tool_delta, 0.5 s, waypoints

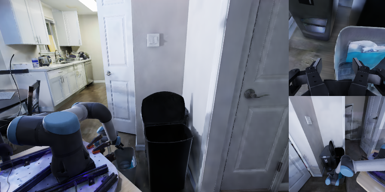R -241 941 1168, 67 74 5, 19 -10 -98, 58. Camera 1262, -1 33 95, 100 2 0

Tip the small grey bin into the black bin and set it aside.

R489498529500499500465
